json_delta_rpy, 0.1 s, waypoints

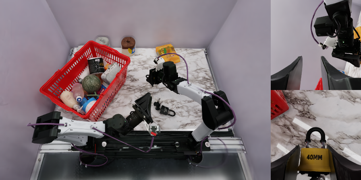R 399 -68 126, 65 57 -51, 55 -81 -19, 47. L 154 -34 318, 59 -78 22, -4 -30 -95, 31. Camera -147 38 932, 49 -1 -87, 0 -100 1

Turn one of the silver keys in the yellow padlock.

{"right": {"position": {"x": 30.5, "y": -12.3, "z": -56.2}, "rotation": {"roll": -6.9, "pitch": -4.2, "yaw": -0.9}, "grip": 0.00}, "left": {"rotation": {"roll": 0.2, "pitch": 0.2, "yaw": 0.0}, "grip": 0.31}}
